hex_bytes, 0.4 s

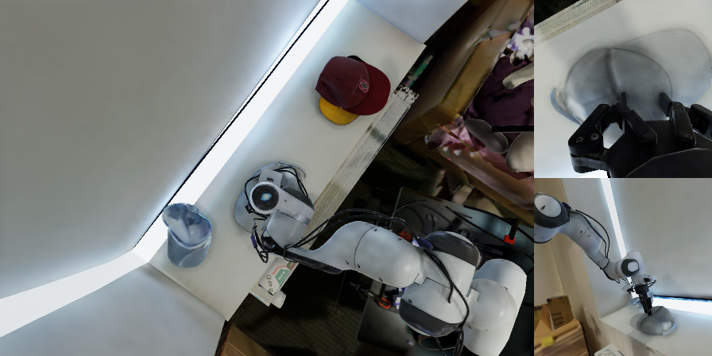R -10 1290 21, 1 100 0, -86 1 -51, 55. Camera 1347, 0 100 8, 100 0 0

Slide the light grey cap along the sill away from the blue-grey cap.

6B66047FC8008008005EA
